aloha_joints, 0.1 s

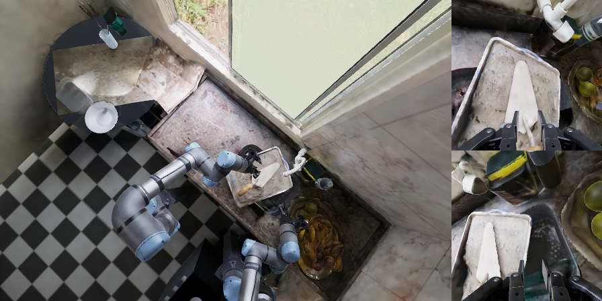R joints -69 -86 -140 -10 93 44, 484 -251 148, 50 25 -83, -26 -87 -42, 30. L joints -96 -99 -118 -32 61 -2, 531 -7 176, 28 -51 -81, -23 -86 46, 30. Camera 381 89 1382, 10 9 -99, 66 -75 0
[-1.668, -1.723, -2.057, -0.550, 1.069, -0.043, 0.34, -1.200, -1.496, -2.450, -0.174, 1.627, 0.767, 0.34]

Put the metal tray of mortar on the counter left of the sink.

[-1.485, -1.835, -2.092, -0.516, 0.954, 0.325, 0.35, -0.887, -1.541, -2.597, 0.040, 1.296, 1.167, 0.35]
